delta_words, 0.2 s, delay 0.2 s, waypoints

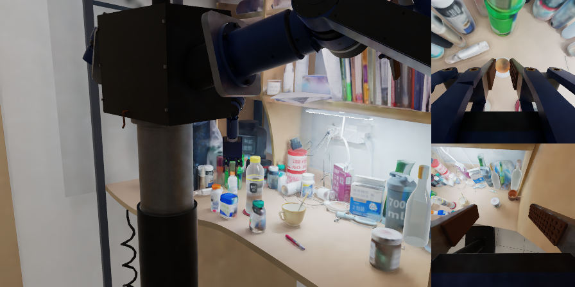R 432 43 815, 37 84 40, 67 6 -74, 75. L 75 487 1587, 3 91 40, 100 -1 -6, 21. Base. Camera 616, 0 22 98, 100 0 0

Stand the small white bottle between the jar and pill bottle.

R right 0 tipaway 0 L up 15 near 5 tipaway 0 close 12 B500500500
